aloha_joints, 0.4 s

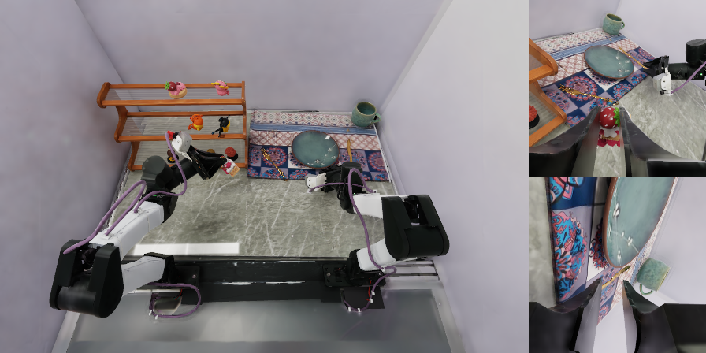R joints 3 87 26 27 -10 -97, 382 -285 70, 80 23 -56, 54 16 83, 25. L joints -10 68 29 46 43 -22, 313 127 254, 60 -79 10, -78 -56 30, 22. Camera -122 8 859, 52 -2 -86, -2 -100 2
[-0.173, 1.194, 0.509, 0.797, 0.744, -0.382, 0.25, 0.058, 1.526, 0.456, 0.468, -0.167, -1.690, 0.28]

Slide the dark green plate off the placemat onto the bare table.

[-0.173, 1.194, 0.509, 0.797, 0.744, -0.382, 0.00, 0.057, 1.539, 0.473, 0.466, -0.178, -1.690, 0.27]
